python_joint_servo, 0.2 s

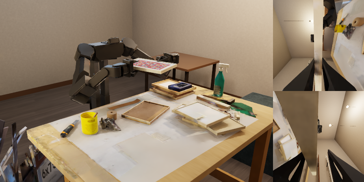R joints -51 31 21 -97 38 41 -61, 458 -94 380, -1 100 1, -3 -1 100, 60. L joints 51 -32 -21 96 -38 -41 62, 458 100 369, -1 -100 0, 0 0 -100, 19. Camera 1662 -1186 806, -70 63 -34, 67 74 0
right.servo_j([-0.897, 0.547, 0.369, -1.692, 0.664, 0.707, -1.058])
right.gripper.move(0.060)
left.servo_j([0.882, -0.565, -0.369, 1.683, -0.658, -0.715, 1.076])
left.gripper.move(0.019)

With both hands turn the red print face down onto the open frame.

right.servo_j([-0.880, 0.559, 0.369, -1.686, 0.663, 0.711, -1.055])
right.gripper.move(0.062)
left.servo_j([0.872, -0.568, -0.365, 1.684, -0.663, -0.701, 1.073])
left.gripper.move(0.000)
